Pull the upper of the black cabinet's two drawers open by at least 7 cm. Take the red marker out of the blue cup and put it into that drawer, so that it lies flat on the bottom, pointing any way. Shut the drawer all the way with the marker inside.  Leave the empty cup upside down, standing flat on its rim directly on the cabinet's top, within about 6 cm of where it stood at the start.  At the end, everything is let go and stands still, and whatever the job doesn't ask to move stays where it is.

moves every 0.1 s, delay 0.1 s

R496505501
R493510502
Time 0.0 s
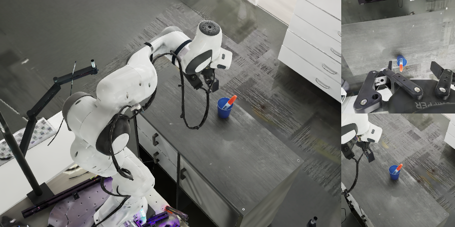C555 R532822512501599515447488584088e448746415

R482523506500499499494
R472535509500498497494
R460549513500497496490
R451558513500497495495
R447562512501497495490
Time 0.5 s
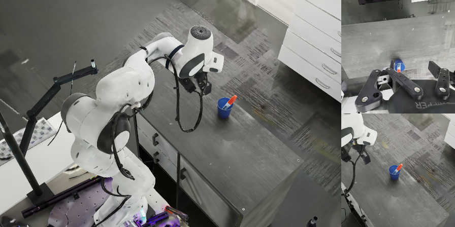C555 R524834515501599513444490582078e448746416

R445563511501498495495
R446562510501498495490
R447562510501498495495
R448563511501498495488
R449565513501498496494
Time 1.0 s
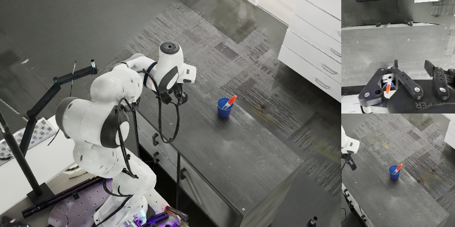C555 R504858520507599512439495579065e446746417

R450566514501497497489
R451566515500497497495
R458565512500497497491
R464563509500498498500
R476559503
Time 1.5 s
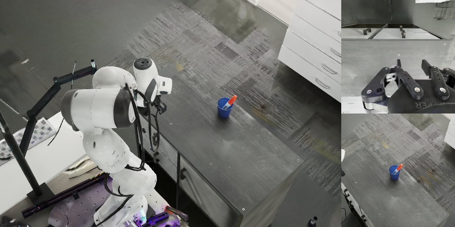C555 R484882523512599512435499576052e451745429

R483555499500500500500
R489552496
R491551494
R493552492502501503500e579523544
R494555491502501504500e578529546
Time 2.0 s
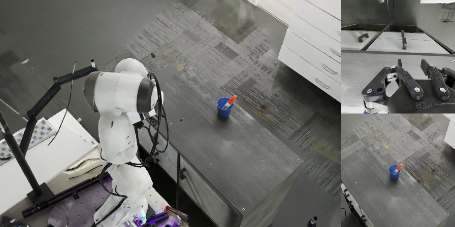C555 R479901520516598510433503574050e465748445

R497551493502501504500e567530542
R498547494501501504500e556529539
R497534499501502504500
R497519505501501503500
R499507509
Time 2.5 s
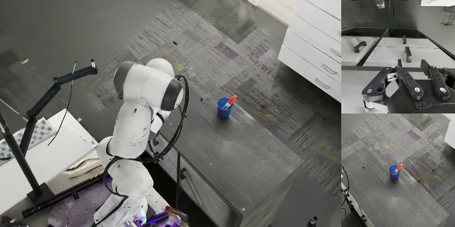C555 R478915514513599511434500575050e484755456

R501501509
R502498507
R503498506
R502499504
R502499502
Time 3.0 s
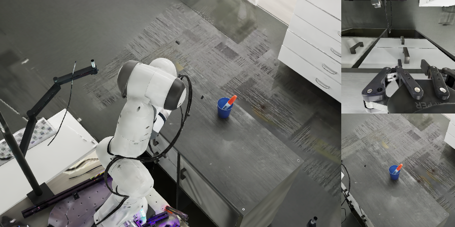C555 R477917516512599512434499575050e486756458

hold
hold
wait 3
R501508501
R503516502
R505533505
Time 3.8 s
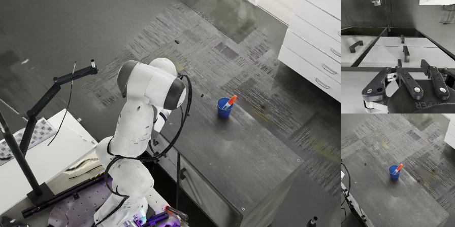C555 R478917517513598512434499575050e486756458

R506547507
R505554508
R503556508
R500547508
R499537507
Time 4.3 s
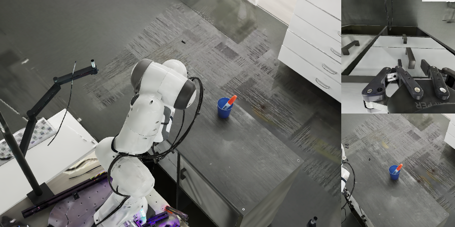C555 R481928518514598513433500574050e495766467

R498523506
R498513505
R499505504500501500460
R499501502500501499460
R499498501500501499460
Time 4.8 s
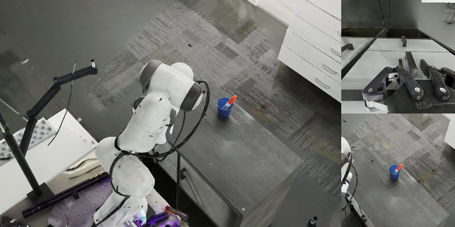C555 R481937519512599512434499575046e501774472

R499497501500500499464
R495497496500500499474
R489496492500500499483
R476496480500500499483
R462496469499500500483
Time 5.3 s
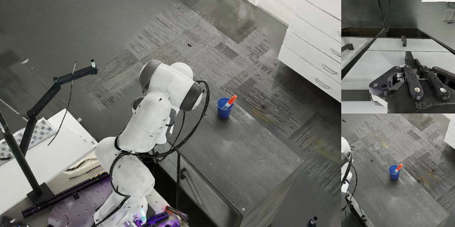C555 R481937519513598513434499575018e500774472

R449496458
R442496451
R438496449
R438496448
R443496453
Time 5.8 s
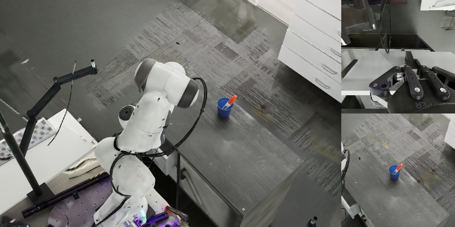C555 R466937506513598512434499575018e497772473

R449496457e496500503
R461496467e503502501
R470496476
R481495485
R489495491
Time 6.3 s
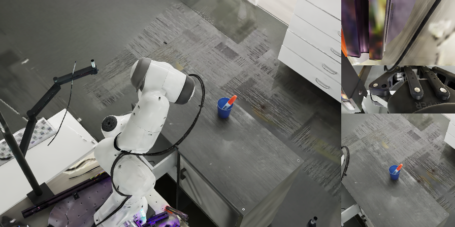C555 R452937494514598512434500575018e494772475

R494495496
R497496498
R497496498e516503491
R497496498e516503491
R497496498
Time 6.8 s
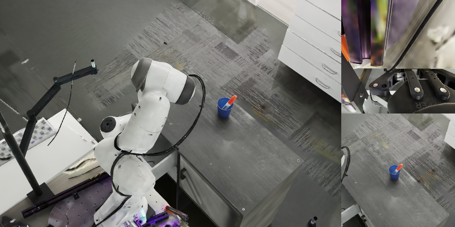C555 R451937493514598512434500575018e494773475

R497496498
R497495498
R497496498
R497496498
R497496498
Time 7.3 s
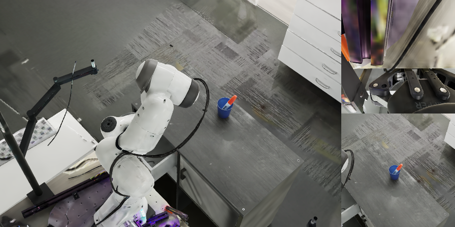C555 R451937493513598512434500576018e498774474

R497496498
R497496498
R497496498
R498496498
R498496499
R498496499
R498496499
R499496500500500499529
R500496500500500499529
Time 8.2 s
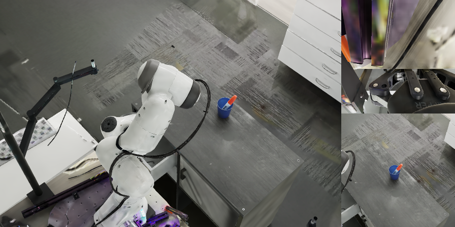C555 R451937493512599512434499575018e499774473

R500488500500500499528
R504483498499501499519e494482484
R508465497499501499509e477461467
R512450498
R528444509
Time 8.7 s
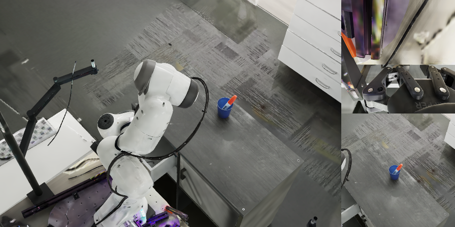C555 R447929493510599512433498574047e495768468

R542442520500501496500
R561449537502502495500
R573455550504503495500
R580459554507511496500
R580461552508518498500
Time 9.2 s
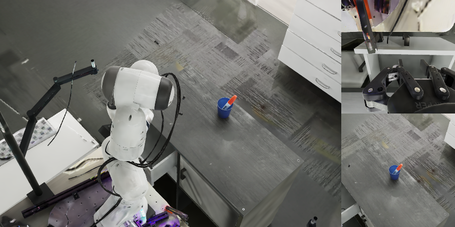C555 R460911502511599510436500576046e474750449

R578461545511530501500
R576460541513540503500
R579456538516550505500
R580453537518556506500
R577454536519558508500
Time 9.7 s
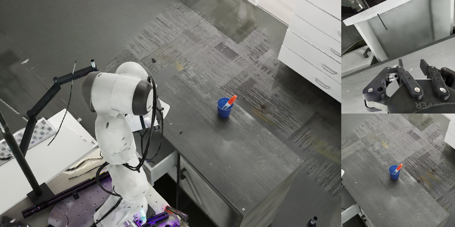C555 R484900515514598515467490594046e462747442

R573456535519557510500
R569462533519557514500
R566467532519557516500
R563474529518557519500
R562479526518557520500
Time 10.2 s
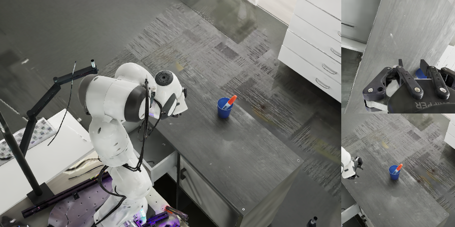C555 R514881527521593530545464582046e460746437

R560486522518556523500
R560492519519556525500
R560498515519555527500
R560502513519555527500
R560505512520554528500
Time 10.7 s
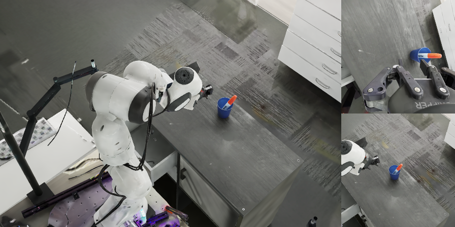C555 R535871531524589539592466520046e465746438

R560507511521554529500
R561508511521553530500
R562508511522552531500
R559514514520547530500
R555520517519542528500
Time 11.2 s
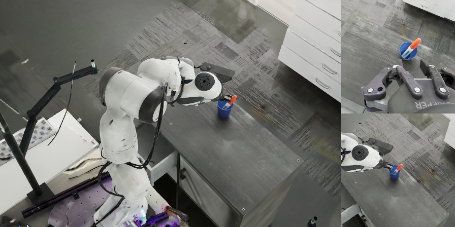C555 R554868532526585546588499452046e474748442

R543531522513528521500
R532540525509516515500
R522537522505508511500
R518529517503505507500
R516520512502503505500
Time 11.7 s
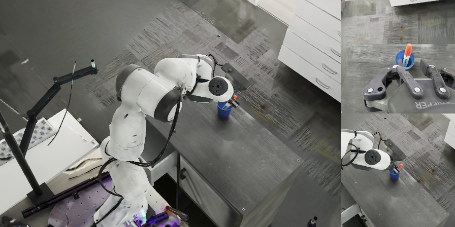C555 R564874536524584549569521431046e484751447

R514515509502502504500
R512512508502502503500
R512513507501502503500
R510513505501501503500
R508513503
